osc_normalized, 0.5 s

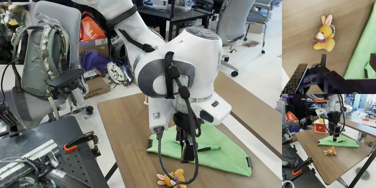R 551 -83 101, -1 0 -100, 46 89 -1, 76. Camera 265 -365 579, 39 71 -59, 88 -48 0

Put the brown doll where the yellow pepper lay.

[-0.060, -0.124, -0.034, -0.005, -0.004, 0.005, -0.71]
